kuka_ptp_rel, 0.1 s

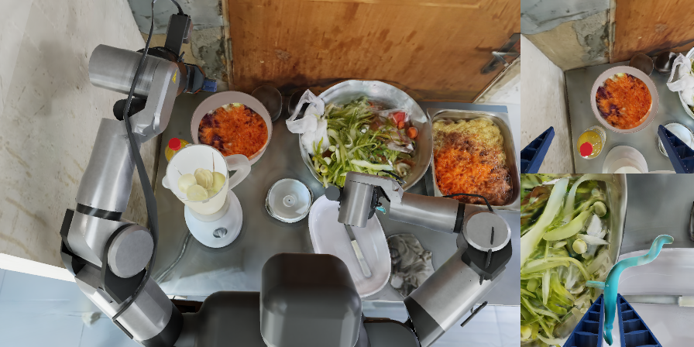R joints -99 -72 93 -122 -73 83 58, 380 -244 146, 28 -28 -92, -92 -36 -17, 12. L joints 23 164 39 -54 -31 -72 -93, 535 220 517, 57 -7 -82, -15 -99 -2, 101. Camera 47 52 1261, 34 0 -94, 3 -100 1

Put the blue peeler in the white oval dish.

R: PTP_REL {A1 2.27, A2 2.48, A3 1.34, A4 0.88, A5 1.59, A6 -1.98, A7 -0.62}
R: GRIP(0.0)
